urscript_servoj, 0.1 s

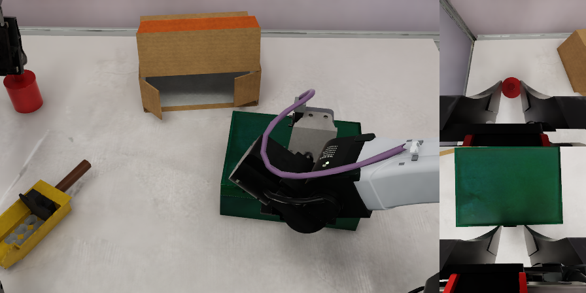R joints 63 76 41 -33 48 59, 209 -125 85, 78 -11 -62, -12 -99 2, 54. L joints 12 106 63 18 15 7, 510 396 120, 92 -2 -40, -3 -100 0, 39. Camera -246 -5 699, 67 0 -74, 1 -100 1
servoj([1.0931, 1.3257, 0.7242, -0.5832, 0.8308, 1.0317]) # right
rq_move(89) # right
servoj([0.2135, 1.8534, 1.1023, 0.3214, 0.2533, 0.1187]) # left
rq_move(133) # left

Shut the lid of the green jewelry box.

servoj([1.0928, 1.3242, 0.7211, -0.5660, 0.8359, 1.0394]) # right
rq_move(87) # right
rq_move(130) # left
